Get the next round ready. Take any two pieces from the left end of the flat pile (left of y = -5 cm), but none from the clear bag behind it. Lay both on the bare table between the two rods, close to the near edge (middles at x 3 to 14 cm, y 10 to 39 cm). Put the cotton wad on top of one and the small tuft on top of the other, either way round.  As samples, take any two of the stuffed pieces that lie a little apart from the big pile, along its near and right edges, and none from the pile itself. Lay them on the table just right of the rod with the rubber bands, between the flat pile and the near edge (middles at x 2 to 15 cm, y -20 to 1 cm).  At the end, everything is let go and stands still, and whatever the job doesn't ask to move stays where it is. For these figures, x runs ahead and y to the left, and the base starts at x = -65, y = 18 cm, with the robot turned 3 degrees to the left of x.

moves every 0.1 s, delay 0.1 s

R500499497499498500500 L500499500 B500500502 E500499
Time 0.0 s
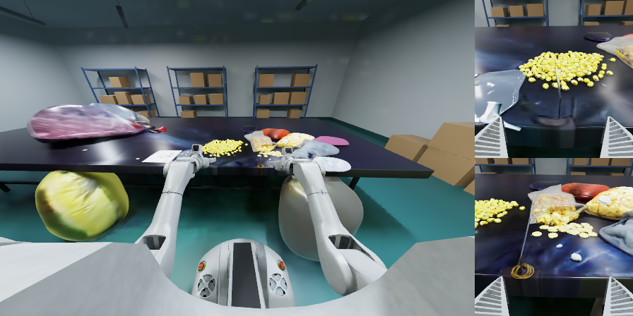C529 R567614440500544590600498501119e556593284 L448608441500540592600500500119e438592283 E500527

R500498495498497500500
R502494488496493499500 L500498500
R502491483494490498500 L500497500
R507486475492488497500 L500495500
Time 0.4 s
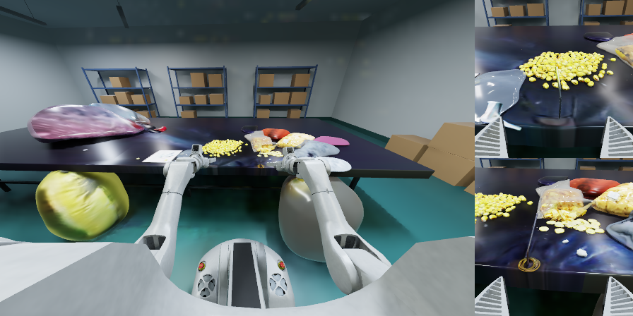C529 R566614436494548587600498508119e561593284 L448608441500540591600500500119e438592283 E500527

R506484470490487496500 L500494500
R508483468489488495500 L500494500
R508482467489489494500 L500494500
R508485476493493495500 L500494500
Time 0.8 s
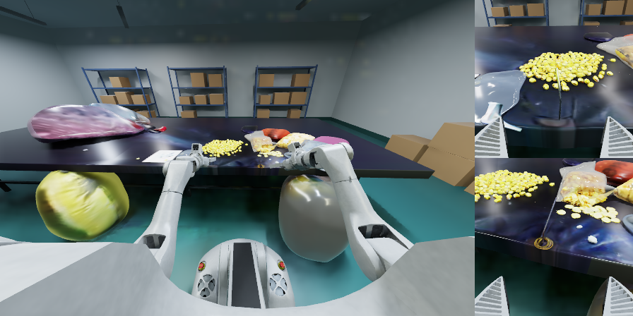C529 R566609423479561577596497528119e580588289 L448607441500540591600500500119e438592283 E500527

R515485469490494493500e588453506 L500494500
R519483459487494492500e591437507 L500493500
R522484461487496492500e578438506 L500494501
R526480456486497491500e571431506 L500493501
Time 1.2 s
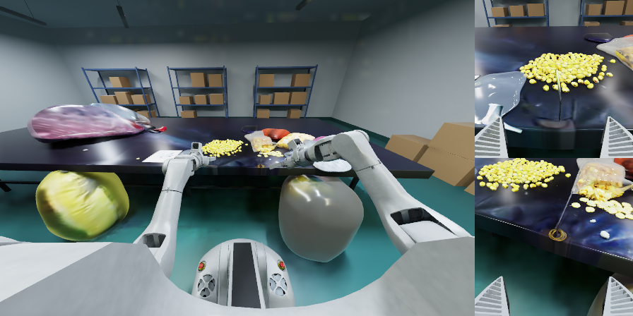C529 R564607415476568569593496536119e600577291 L448605441500540591600500500119e438592284 E500527

R528476454485499491500e563427506 L500493500
R528477462488500492500e547437505 L500493500
R528473464488502493500e537440505 L500493500
R526471469490503493500e527445506 L500492500
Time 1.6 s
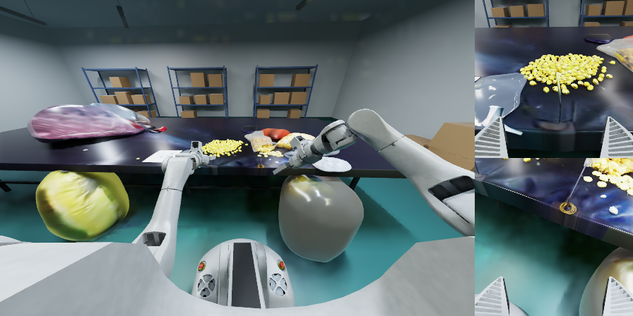C529 R566605401478580556591496541119e614561294 L448604441500540591600500500119e438591284 E500527

R520473483495503494500 L500493500
R515473485495502495500 L500493501
R508480475491502496500 L500493501
R509477483494502496500 L500493500
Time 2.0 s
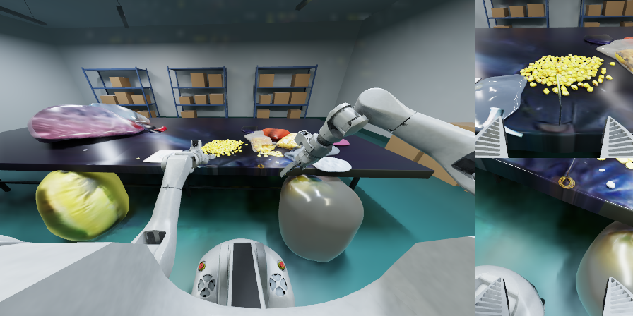C529 R571599386486590541592496540119e622544295 L448602441500540591600500500119e438591285 E500527

R510475485495502497500e511458499 L500493500
R507476477493502497500e512447496 L500493500
R506467488497502498500 L500494500
R505463490497502498500 L500494500
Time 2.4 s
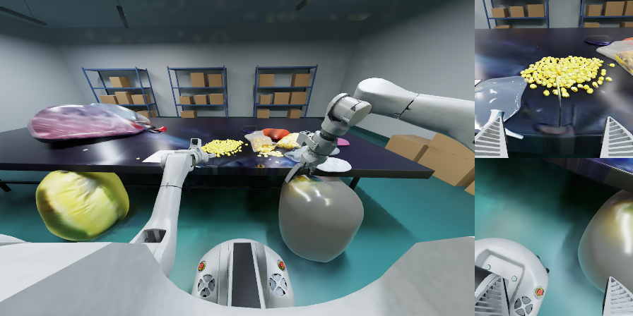C529 R573594376491595531592496539119e625529295 L448600441500540591600500500119e438590286 E500527

R505475478493501497500 L500494500
R504469489497501498500 L500494500
R502471492498500499500 L500495500
R502481487495500499500 L500495500
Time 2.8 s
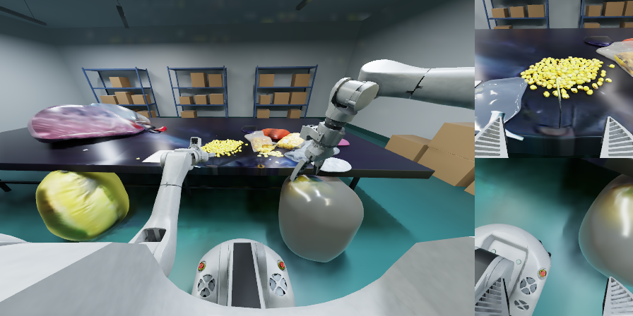C529 R575590366493598519592499538119e625515295 L448599441500540591600500500119e438590286 E500527

R502483488496499498500 L500496500
R502486493498499498500 L500496500
R502489493498499499500 L500497500
R502492493498499499500 L500496501
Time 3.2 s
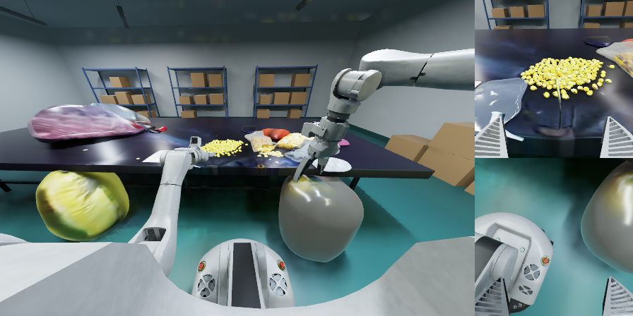C529 R575586361495599513592500539119e624508295 L448598440500540591600500500119e438590287 E500527

R502493494498499499500e497481498 L500497500
R501494495e497480497 L500497500
R501490498500499499500 L500498500
R500493499 L500498500
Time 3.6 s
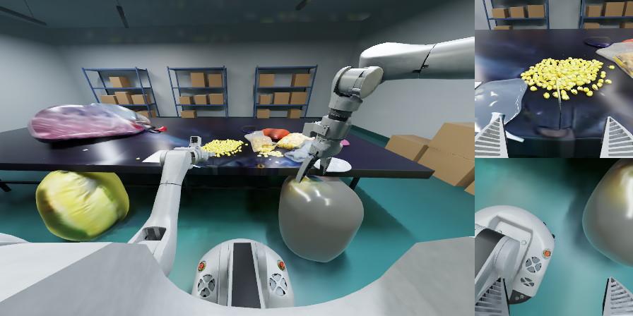C529 R576584358496599510592500540119e623502294 L448597441500540591600500500119e438590287 E500527

R500495496499499500500 L500498500
R501496494498499500500e495480497 L500497500
R501495498e495479497 L500498500
R500492503
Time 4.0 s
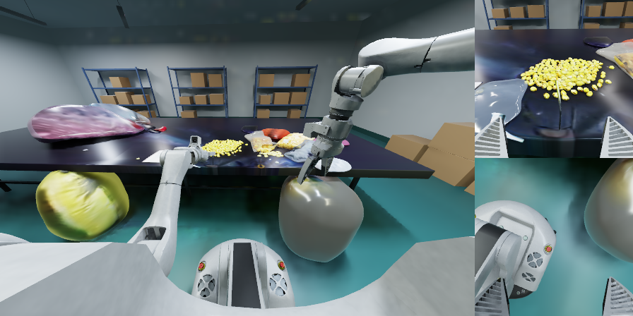C529 R576584356496600507591501541119e622498294 L448597441500540592600500500119e438590287 E500527

R501496503
R501498502
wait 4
B505501500
B510502500
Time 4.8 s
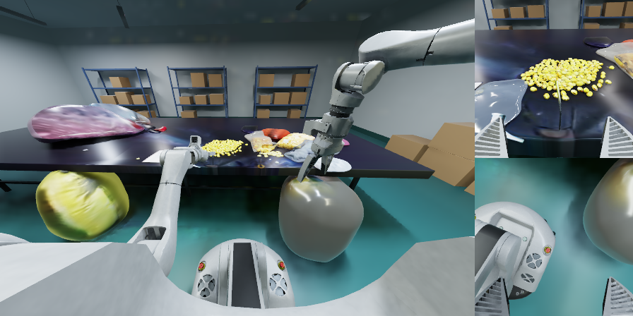C529 R576583357496600508591500541119e622496294 L448597441500540592600500500119e438590288 E500527

B515503500
B518504500
B520505500
B521505500
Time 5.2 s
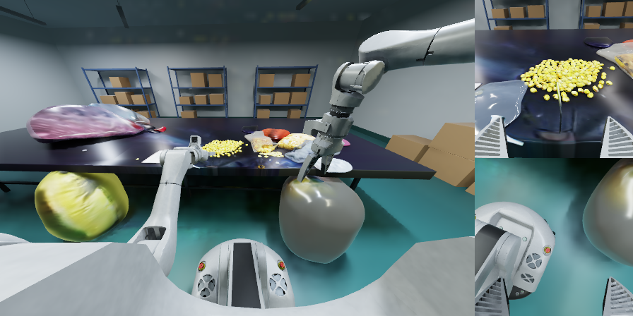C529 R575583359496600508592500540119e620496295 L448597444501540592600500499119e436590291 E500527

B521506500
B521506500
B521506500
B521506500
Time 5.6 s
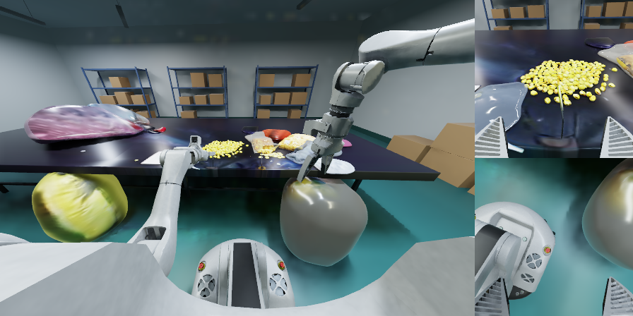C529 R575585360496600508591500541119e621498296 L447599444500540592600500500119e437592291 E500527

B521505500
B521505500
B521505500
B521505500
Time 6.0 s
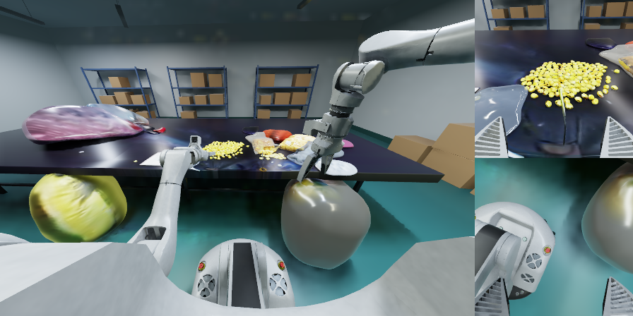C528 R576583358496600508591500541119e621496295 L447597442500540592600500500119e438590288 E500527

B521506500
B521506500
B521506500
B521505500
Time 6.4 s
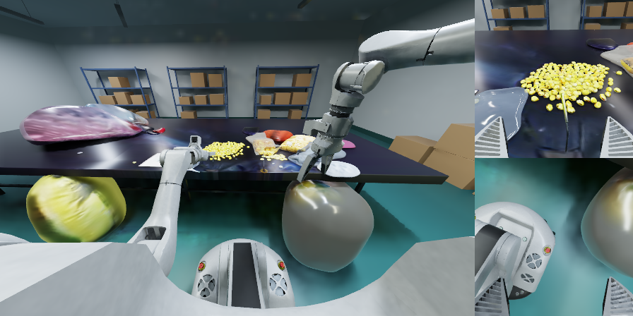C529 R571584360496600508591500542119e617497297 L441598442499540592600500501119e433591289 E500527

B521505500
B521505500
B521505500
B521506500
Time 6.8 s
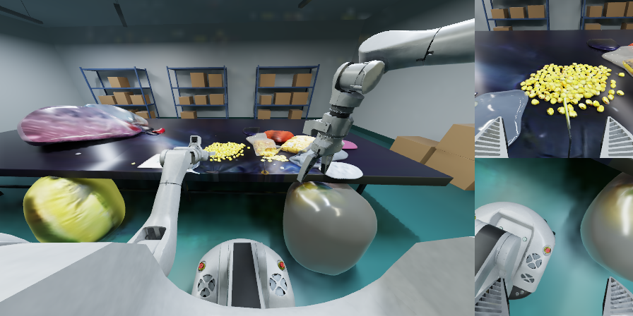C529 R570586359496600508592500540119e615499295 L442600444501540592600500499119e432593291 E500527

B521506500
B521506500
B521506500
B521505500
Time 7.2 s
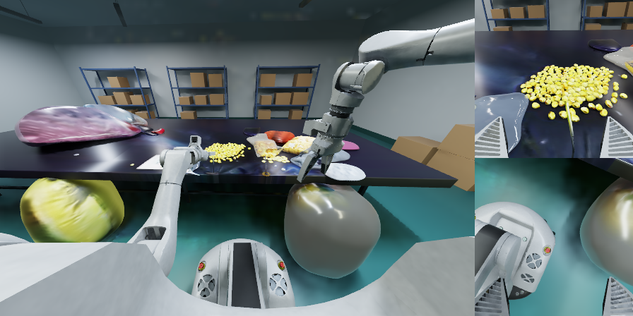C529 R576581360496600508591500541119e621494297 L447595444500540592600500500119e438588291 E500527

B521505500
B521505500
B521505500
B521506500
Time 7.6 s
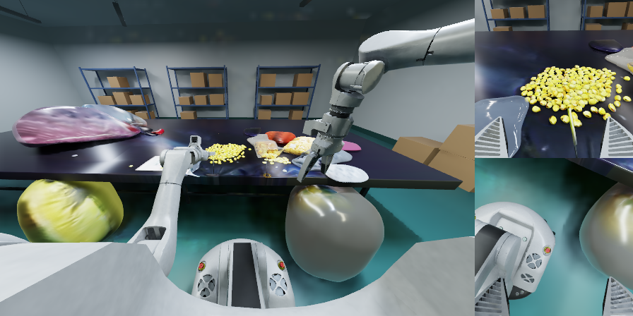C529 R573585362496600508591500541119e618498298 L445599446500540592600500500119e434591293 E500527

B521506500
B521506500
B521506500
B521505500
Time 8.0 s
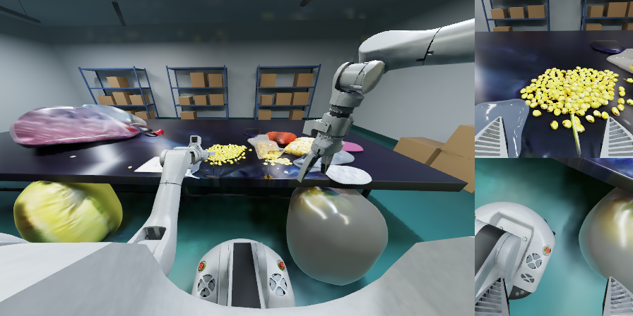C529 R575583359496600508592500540119e620496295 L447597444501540592600500499119e436590291 E500527

B521505500
B521505500
B521505500
B520506501
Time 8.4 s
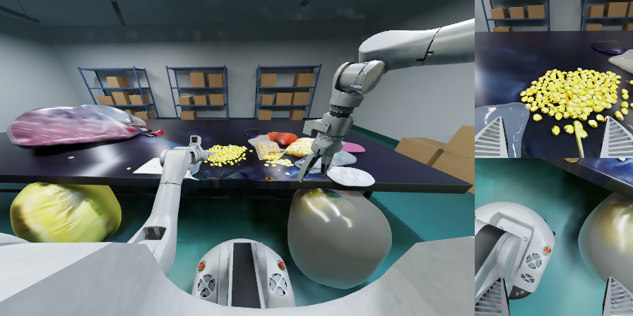C529 R572585361496600508592500540119e616499297 L444600446501540592600500499119e433592292 E500527

B520506500
B520506500
B521505500
B521505500
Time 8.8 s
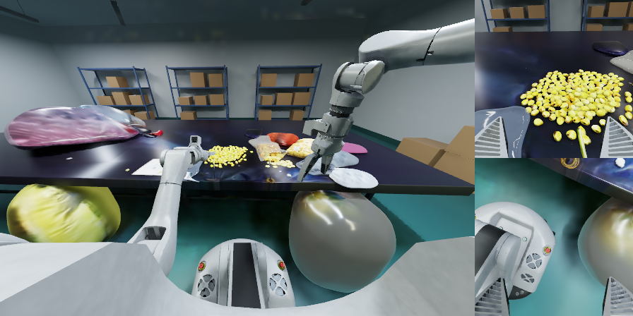C529 R575584359496600508591500541119e621497295 L447598443500540592600500500119e437591289 E500527

B521505500
B521505500
B521506500
B521506500
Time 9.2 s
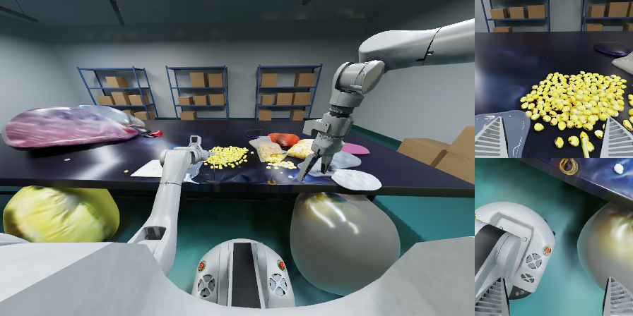C528 R574580361496600508592500540119e618493297 L446594446501540592600500499119e435586293 E500527

B521506500
B521506500
B521505500
B521505500
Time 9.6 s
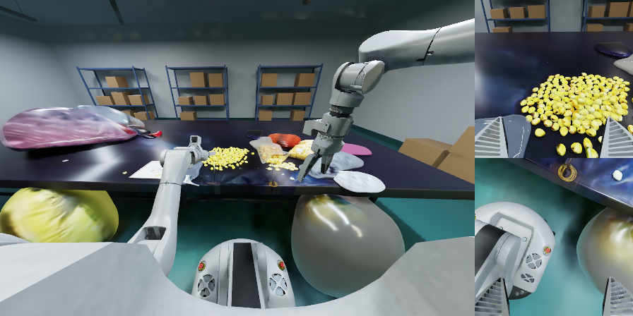C529 R575582359496600508592500540119e620495295 L448596444501540592600500499119e437588291 E500527

B521505500
B521505500
B521506500
B521506500
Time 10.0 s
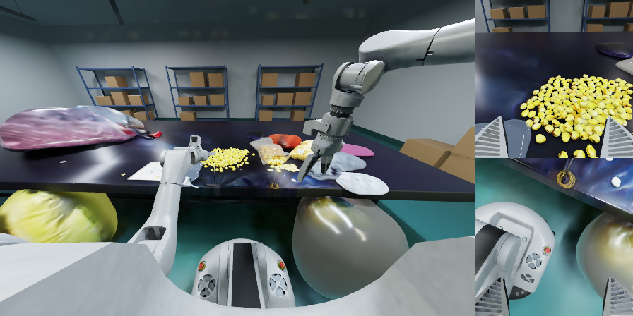C529 R578586361496600508591500541119e623499298 L449600446500540592600500500119e439593292 E500527

B521506500
B521505500
B521505500
B521505500
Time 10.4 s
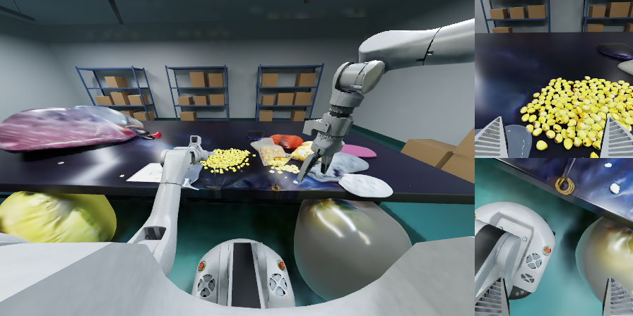C528 R574582356496600508591500541119e619495292 L445596440500540592600500500119e436588286 E500527

B521505500
B521506500
B521506500
B521506500
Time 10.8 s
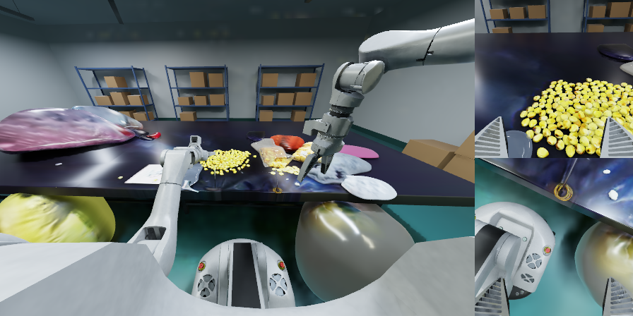C529 R575584358496600508591500541119e620498294 L447599442500540592600500500119e436591289 E500527

B521506500
B521505500
B521505500
B521505500
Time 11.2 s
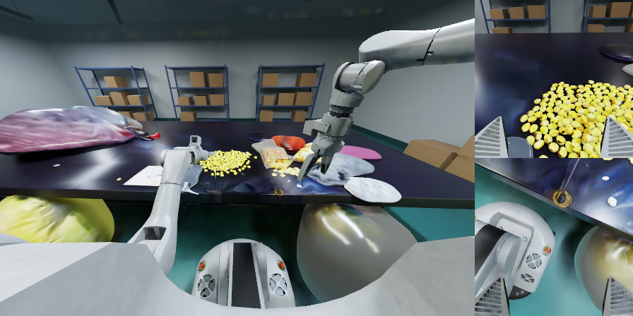C529 R571584359496600508592500540119e616497295 L444598444501540592600500499119e433591290 E500527

B521505500
B521506500
B521506500
B521506500
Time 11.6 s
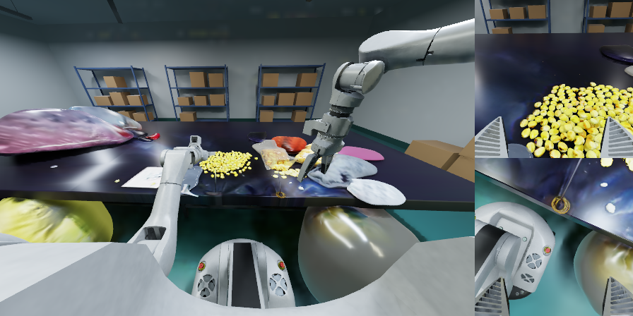C528 R574581359496600508592500540119e619494295 L447595444501540592600500499119e435588290 E500527

B521505500
B521505500
B521505500
B521505500
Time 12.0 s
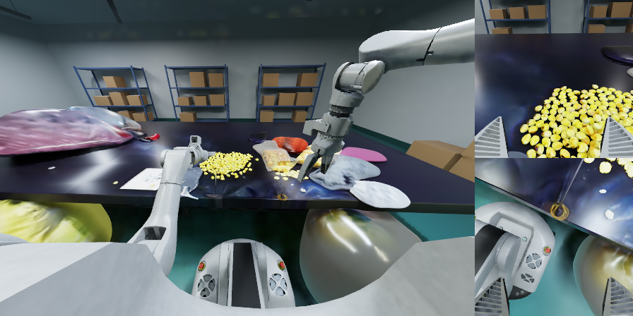C529 R575584358496600508591500540119e620497294 L447598443500540592600500499119e437591289 E500527

B521506500
B521506500
B521506500
B521506500
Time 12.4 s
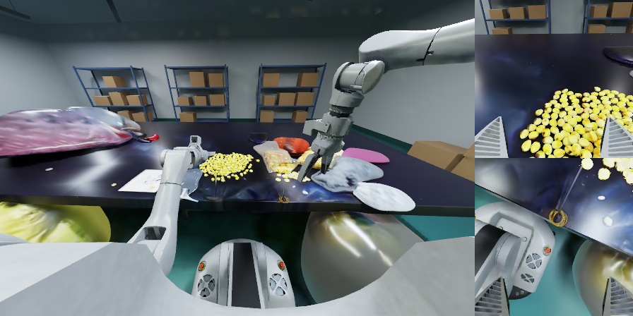C528 R573581362496600508591500540119e618494298 L445595446500540592600500499119e435588293 E500527

B521505500
B520505500
B520505500
B520505500
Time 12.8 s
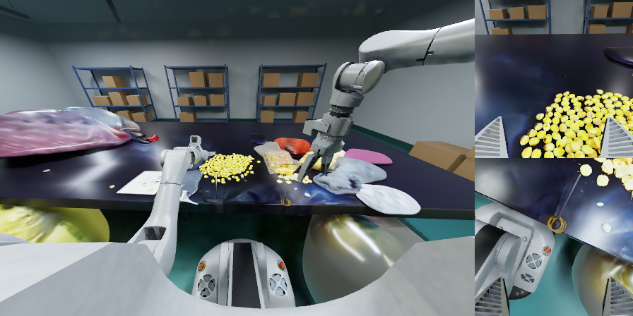C528 R569579362496600508592500540119e614492298 L442593447501540592600500499119e430586294 E500527

B521505500
B521506500
B521506500
B521506500
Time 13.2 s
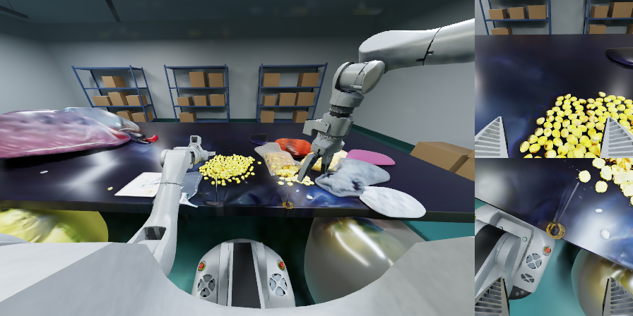C528 R575581358496600508591500540119e620495295 L447596443500540592600500499119e437588289 E500527

B521506500
B521505500
B521505500
B521505500
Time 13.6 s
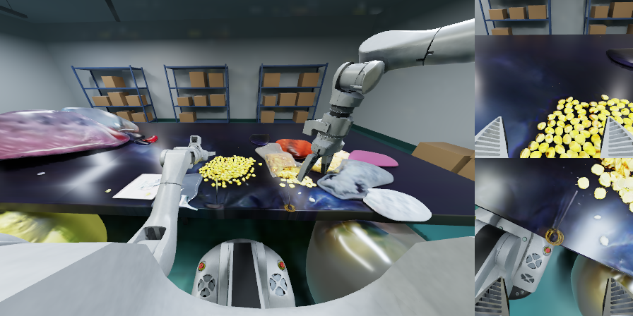C529 R574583358496600508592500540119e618496294 L446597443501540592600500499119e435590290 E500527

B521505500
B521506500
B521506500
B521506500
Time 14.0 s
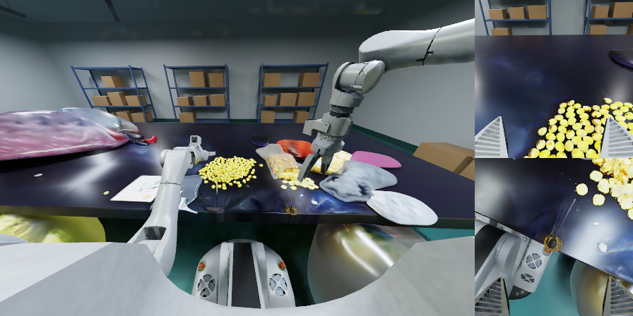C529 R575581359496600508591500541119e620494296 L446595443500540592600500500119e437588289 E500527

B521505500
B521505500
B521505500
B521505500
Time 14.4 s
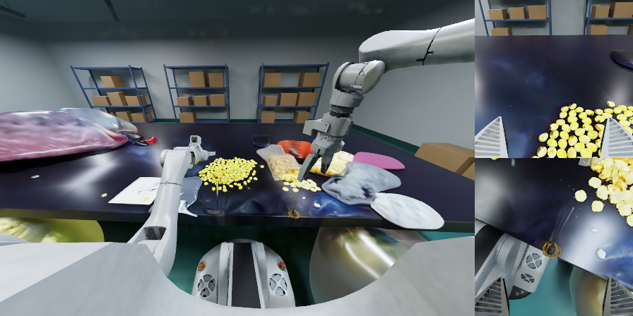C528 R570581362496600508592500540119e615494298 L442595447501540592600500499119e431588294 E500527

B521506500
B521506500
B521506500
B521506500
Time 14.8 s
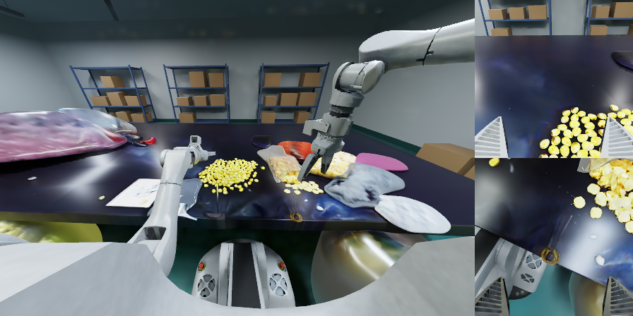C529 R575579361496600508591500540119e620492298 L447593446501540592600500499119e437586293 E500527

B521505500
B521505500
B521505500
B521505500
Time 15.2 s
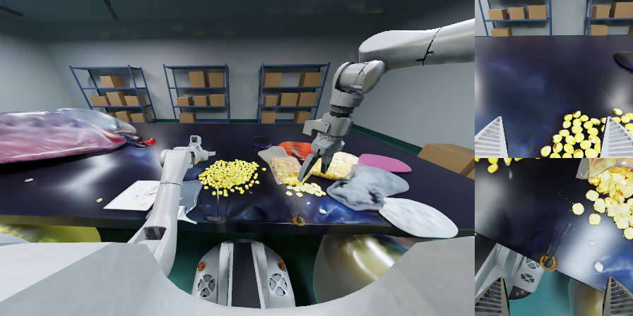C528 R575579360496600508592500540119e619492296 L448593446501540592600500498119e436586292 E500527

B521506500
B521506500
B521506500
B521505500
